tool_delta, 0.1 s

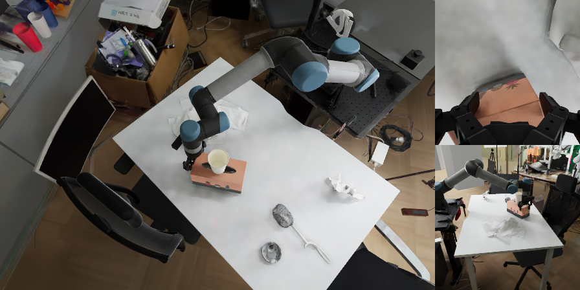R -112 1192 532, 1 100 0, 53 -1 85, 85. Camera 1288, -1 89 46, 100 1 0

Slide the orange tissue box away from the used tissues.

R484480501500500488501
